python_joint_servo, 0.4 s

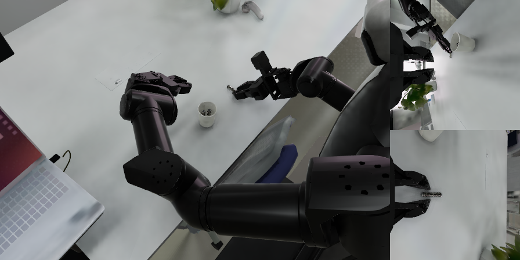R joints 7 -6 3 -114 -11 55 -8, 473 -221 12, 71 0 -70, 0 -100 0, 27. L joints -63 26 -69 -61 -147 -12 56, 559 -23 165, 2 -80 -59, 100 2 0, 16. Camera 100 469 936, 35 -41 -85, -76 -65 0
right.servo_j([0.127, -0.096, 0.059, -1.997, -0.197, 0.962, -0.141])
right.gripper.move(0.027)
left.servo_j([-1.108, 0.450, -1.212, -1.060, -2.564, -0.215, 0.980])
left.gripper.move(0.016)

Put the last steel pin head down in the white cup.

right.servo_j([0.173, -0.101, 0.054, -2.048, -0.201, 0.966, -0.143])
right.gripper.move(0.028)
left.gripper.move(0.014)
